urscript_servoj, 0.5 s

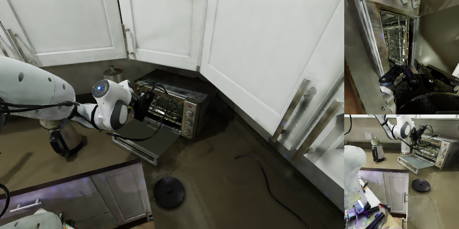R joints 48 3 -47 -136 -10 184 -69, 666 24 222, 71 -2 -70, -69 13 -71, 30. Camera 78 -391 726, 72 32 -61, 40 -91 0
servoj([0.8317, 0.0537, -0.8186, -2.3673, -0.1688, 3.2068, -1.2103])
rq_move(169)

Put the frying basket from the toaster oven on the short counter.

servoj([0.9114, 0.2142, -0.9183, -2.2525, -0.1932, 3.2199, -1.1302])
